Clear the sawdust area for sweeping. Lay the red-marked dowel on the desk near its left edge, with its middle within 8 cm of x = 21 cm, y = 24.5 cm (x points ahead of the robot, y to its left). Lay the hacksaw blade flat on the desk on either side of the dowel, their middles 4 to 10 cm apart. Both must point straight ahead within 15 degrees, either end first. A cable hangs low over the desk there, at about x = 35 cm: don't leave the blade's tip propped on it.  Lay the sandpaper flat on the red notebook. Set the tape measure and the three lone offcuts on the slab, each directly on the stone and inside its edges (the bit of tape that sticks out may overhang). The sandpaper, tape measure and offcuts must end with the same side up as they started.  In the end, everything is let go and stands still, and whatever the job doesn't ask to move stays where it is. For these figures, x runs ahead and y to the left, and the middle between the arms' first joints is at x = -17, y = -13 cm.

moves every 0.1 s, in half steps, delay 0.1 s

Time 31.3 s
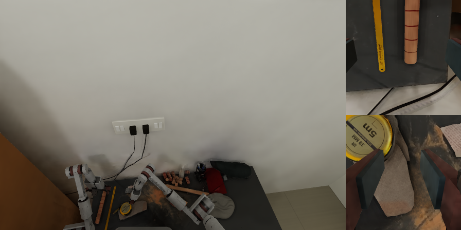C546 R445800361470595504510499600036e538763322 L393794358500600500400500499078e392781304

R666556647498512496500e571526506
R656552618498510496500e564522505
R606536571497506497500e541512503
R543516527e516504501
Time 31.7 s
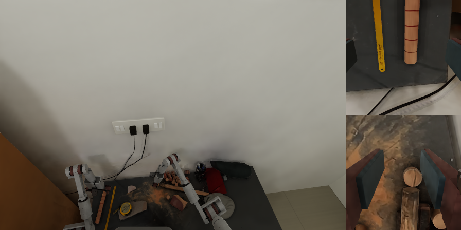C546 R476810387473596505516499599036e549767323 L393794358500600500400500499078e392781304

R509504503
hold
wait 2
R503512497
R505522494
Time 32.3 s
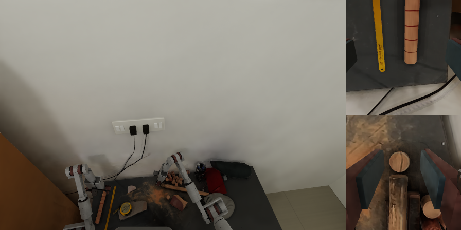C546 R476811387473596505516500599036e551768323 L393794358500600500400500499078e392781304

R505520494
R503520497
R501526499
R501522499e516502504
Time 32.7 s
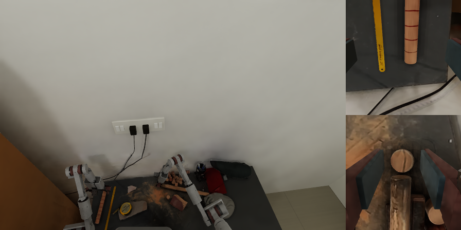C546 R477815386473596505516499599036e552770321 L393794358500600500400500499078e392781304

R501512499e516498509
R503508503
R500504500501500499477
R500500500501500499477
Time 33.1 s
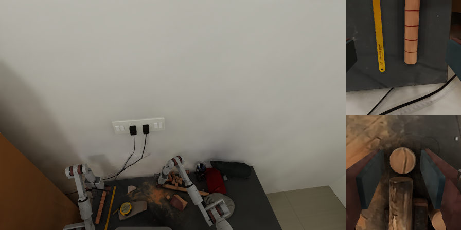C546 R477817386473596505516499599028e554770322 L393794358500600500400500499078e392781304

R500500500500500500485
R500500500500500500492
R500500500500500500492
R500500500500500500492
R500482500
R500464500
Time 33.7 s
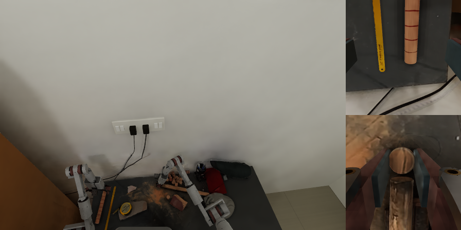C546 R477817385474596505516500599022e553769322 L393794358500600500400500499078e392781304

R484446477500492500490
R469432452500482500490
R478456468501488501490e496488513
R493488493e506494508
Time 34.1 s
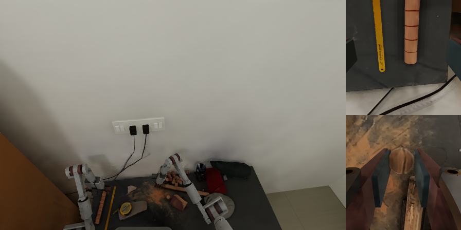C546 R472805379472596503508499600022e552768324 L393794358500600500400500499078e392781304

R503502503
hold
hold
R464510436499488499490e476516470
R400520317499468499490e433546410
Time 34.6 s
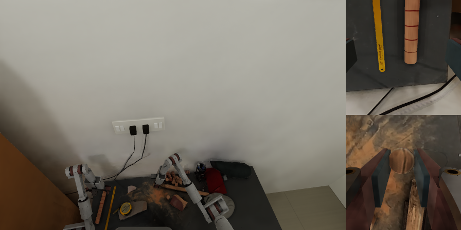C546 R471807375474597502506499600022e549769321 L393794358500600500400500499078e392781304

R385510289500464503490e426548395
R435500385500480503490e460522443
R485500475
hold
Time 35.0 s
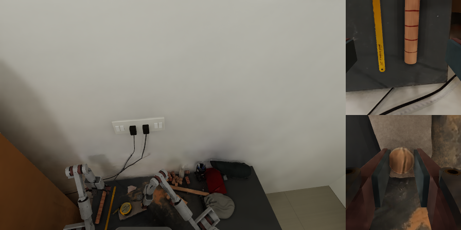C546 R456808348473596498489499599022e541775309 L393794358500600500400500499078e392781304

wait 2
R503510500
R506522503
R506524503499502501490
R504516501e522500515
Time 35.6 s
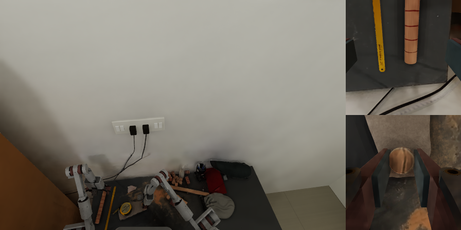C546 R457811349472596498490499600022e543775309 L393794358500600500400500499078e392781304

R503510500e521496522
R504506504500500497514
R501502501500500497512
R500500500500500500509
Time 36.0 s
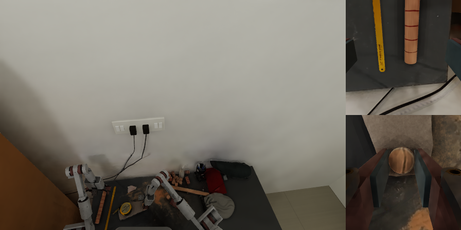C546 R458812349473596498491500600032e545775311 L393794358500600500400500499078e392781304

hold
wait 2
R500476500
R500452500
R524442512500516497500
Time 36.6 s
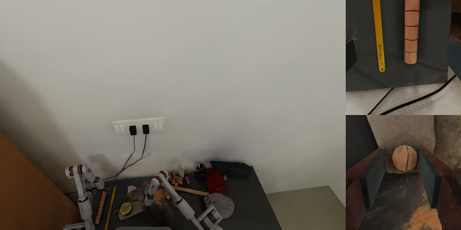C546 R458808348474596497490500600032e545774313 L393794358500600500400500499078e392781304

R550442522500532494500e517484532
R533466517500520497500e518490525
R510490510
hold
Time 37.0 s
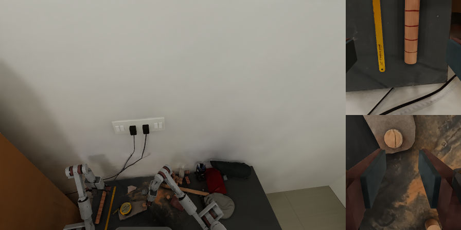C546 R464800352475597501505500600032e548773316 L393794358500600500400500499078e392781304

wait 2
R559522530500528494500e526518486
R681560576498580485500e578548460
R715570575495588482500e593552453
R616538531495542490500e550526473
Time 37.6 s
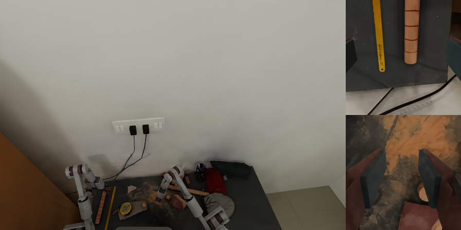C546 R493810363486599507546500589032e555777312 L393794358500600500400500499078e392781304

R524508503499508499500
hold
hold
hold
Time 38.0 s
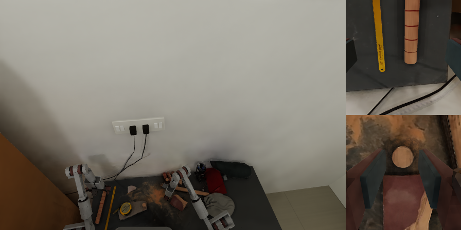C546 R496811364487599507549500587032e560780309 L393794358500600500400500499078e392781304

hold
R501512501
R503524500
R504520498501500499500
R501520499
R500526500
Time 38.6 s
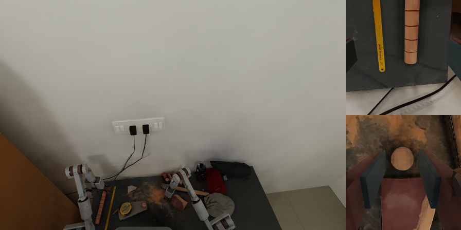C546 R496814364487599508549499587032e561781308 L393794358500600500400500499078e392781304

R501522499
R501512499
R501508499
R501504499500500500480
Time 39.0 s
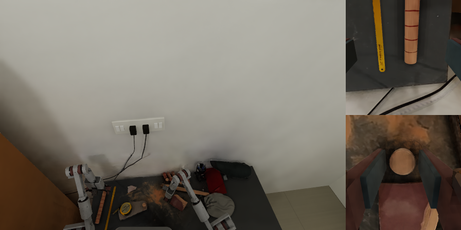C546 R496817364487599508549499587032e561782306 L393794358500600500400500499078e392781304

R500502500500500500480
R501500501500500500487
R501500501500500500491
R500500500500500500491
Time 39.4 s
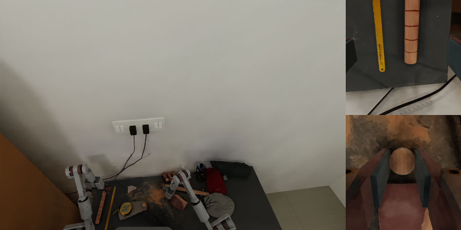C546 R496818364487599508549499587023e561781307 L393794358500600500400500499078e392781304

R500500500500500500490
R500482500
R500464500
R471446493500488500490
R443432485500476500490
R459456494501484501490
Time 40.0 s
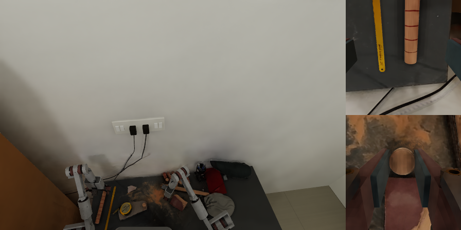C546 R491808362487599507542499591023e558779310 L393794358500600500400500499078e392781304

R486486500e499492513
hold
hold
hold
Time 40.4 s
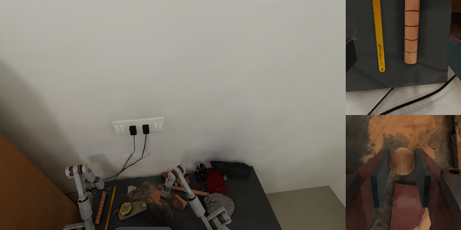C546 R489806362486599507540499592023e555776314 L393794358500600500400500499078e392781304

hold
R472498495499494501490e489492509
R403492481500482503490e461472530
R342486462500472503490e431446548
R325486447500468500490e417430554
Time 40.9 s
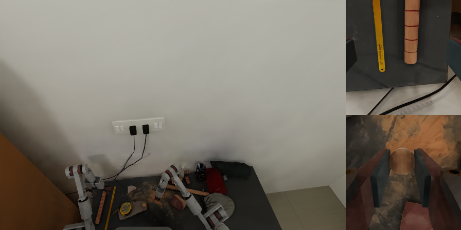C546 R470805357484599504529500596023e549771318 L393794358500600500400500499078e392781304

R355494447501472496490e424432544
R412498465501484496490e450452527
R468500487501494499490e481480512
hold
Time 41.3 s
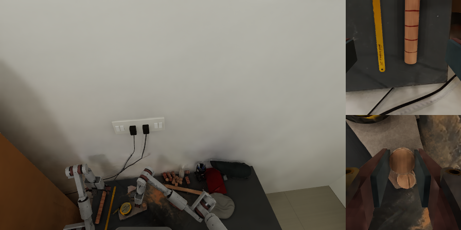C546 R450804349485599502516500599023e538762324 L393794358500600500400500499078e392781304

hold
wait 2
R500512500
R500524500
R501528499
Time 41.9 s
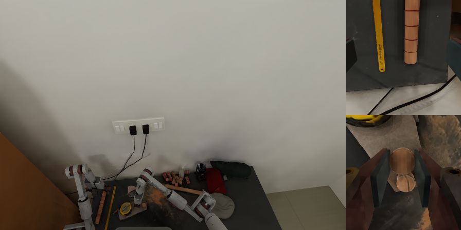C546 R450806349484599503516500599023e538762324 L393794358500600500400500499078e392781304

R501528499
R501528499
R500520500
R500512500
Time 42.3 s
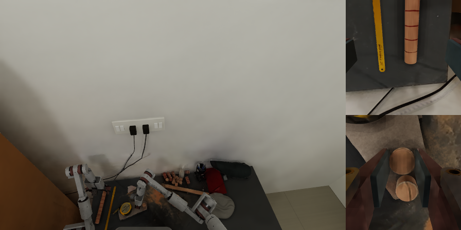C546 R450811349484599503516500599023e539764323 L393794358500600500400500499078e392781304

R500506500501500499514
R501502499501500499511e503494508
R501500499500500500507e505494510
hold
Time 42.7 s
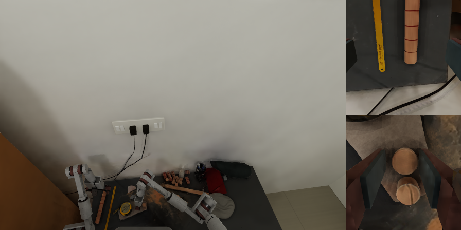C546 R450812349485599503516499599033e540764323 L393794358500600500400500499078e392781304

hold
hold
R500476500
R500452500
R522442488496514493520
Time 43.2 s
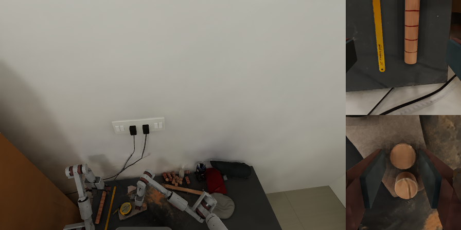C546 R451808349486599503516499599033e539762324 L393794358500600500400500499078e392781304

R546442472492528485520
R529466481495518490514
R504490496
hold
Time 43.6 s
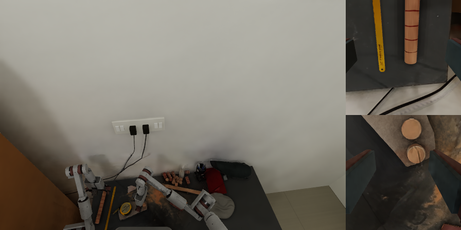C546 R456801345493600501528501596051e538760325 L393794358500600500400500499078e392781304

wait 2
R510502495497502500500e508504500
R532506480494510500500e525516496
R567510461490520496500e549532491
R600514443486526495500e570544486
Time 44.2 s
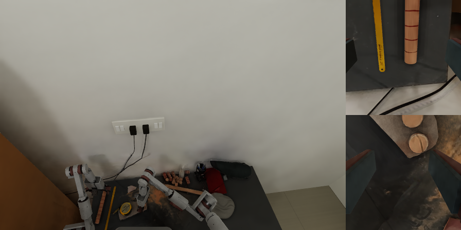C546 R464802341494600497536505593051e544764324 L393794358500600500400500499078e392781304

R626518426484530491500e591554478
R651522411485532486500e604558468
R665520399485532484500e612556456
R672518392488532481500e614552448
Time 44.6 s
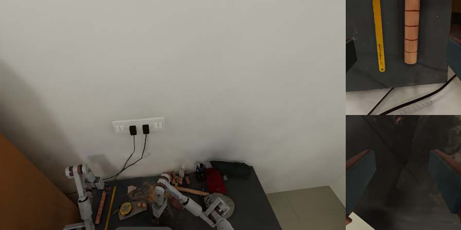C546 R494805322501599486558511581051e562774318 L393794358500600500400500499078e392781304

R670514394492528479500e610544444
R659510400495524476500e601534444
R637506412498520479500e585524450
R605502431499514483500e565516460
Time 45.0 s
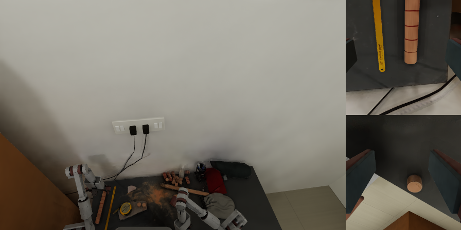C546 R527807301514597481573503568051e581781309 L393794358500600500400500499078e392781304

R565500460500508489500e540508475
R524500486e517502491
R503500497
hold
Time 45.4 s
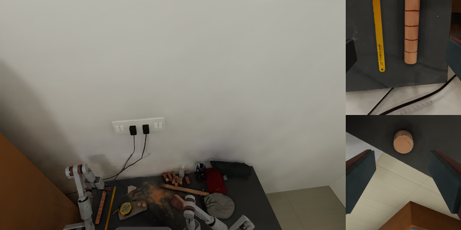C546 R535807297518596480576499565051e588783305 L393794358500600500400500499078e392781304

hold
hold
R503512500502500504485
R504524498504498507485
R508528497506500505489
